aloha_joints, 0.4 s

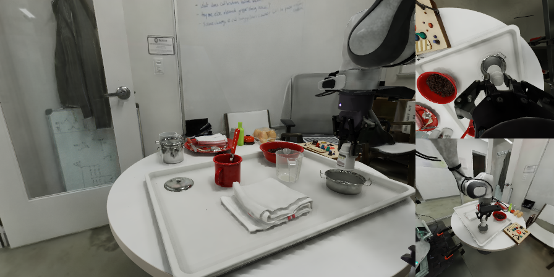R joints -51 7 34 -148 -9 153 -73, 427 -114 120, 0 0 -100, -91 42 0, 38. Camera 127 481 319, 85 -45 -26, -47 -88 -3
[-0.884, 0.123, 0.598, -2.586, -0.158, 2.676, -1.279, 0.45]

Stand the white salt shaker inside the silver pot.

[-0.854, 0.247, 0.528, -2.573, -0.342, 2.761, -1.145, 0.00]
